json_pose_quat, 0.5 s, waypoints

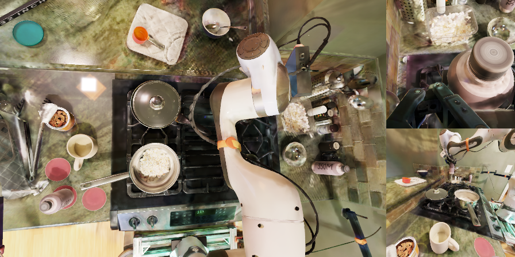R 647 -239 315, -7 -71 -70, -100 6 3, 65. Camera 444 216 929, 13 -23 -96, -1 -97 23
{"arm": {"position": [0.647, -0.239, 0.315], "rotation": [0.292, 0.637, -0.667, 0.254], "gripper": 0.065}}

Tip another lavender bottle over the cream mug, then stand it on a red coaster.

{"arm": {"position": [0.662, 0.015, 0.318], "rotation": [0.231, 0.722, -0.606, 0.242], "gripper": 0.025}}
